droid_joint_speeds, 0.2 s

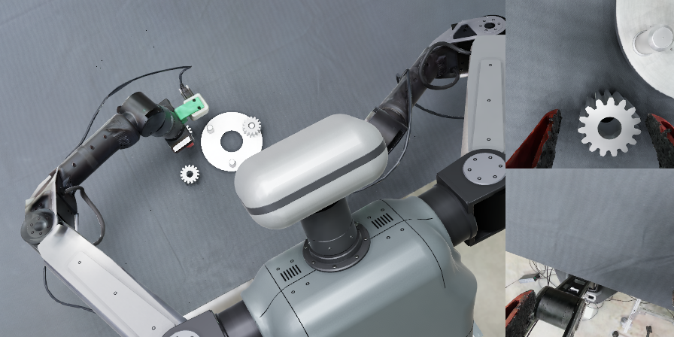R joints 10 136 -19 -33 -89 102, 152 -142 115, -6 27 -96, 19 -94 -28, 92. L joints -18 155 -85 19 67 15, 439 83 27, 2 -25 -97, -100 -6 0, 58. Camera 19 142 1368, 20 -11 -97, -50 -87 0

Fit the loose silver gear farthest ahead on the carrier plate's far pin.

[0.00, 0.00, 0.00, 0.00, 0.00, 0.00, 0.00, 0.00, 0.01, -0.02, 0.00, 0.00, 0.01, 0.37]
